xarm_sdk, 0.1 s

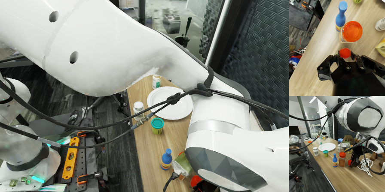R 536 -261 38, -9 21 -97, 90 44 1, 40. Camera 341 -361 549, 19 69 -69, 97 -26 0
arm.set_servo_cartesian([536.0, -261.3, 37.7, 179.4, -13.4, 116.2])
arm.set_gripper_position(413)

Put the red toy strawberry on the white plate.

arm.set_servo_cartesian([532.1, -259.6, 102.7, 180.1, -13.8, 118.3])
arm.set_gripper_position(3)
